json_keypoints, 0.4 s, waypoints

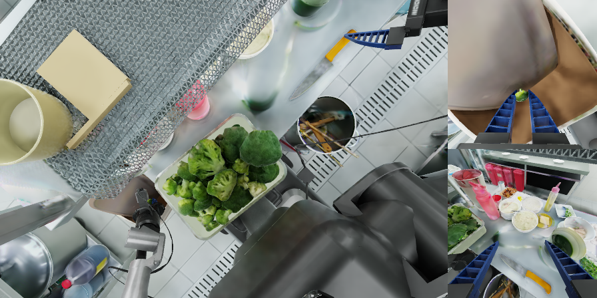R 234 -509 289, 70 40 -59, 49 -87 0, 102. L 318 299 -246, 34 0 -94, -47 -86 -17, 24. Camera 255 -118 752, -2 1 -100, -74 -67 1
{"right": {"points": [149.8, -557.3, 359.4, 203.9, -456.1, 288.9, 264.3, -562.3, 288.8]}, "left": {"points": [276.8, 298.5, -133.0, 307.2, 279.7, -249.6, 328.0, 317.5, -242.1]}}

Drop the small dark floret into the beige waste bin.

{"left": {"points": [281.9, 298.8, -142.5, 314.0, 283.1, -258.5, 331.4, 314.3, -252.3]}}
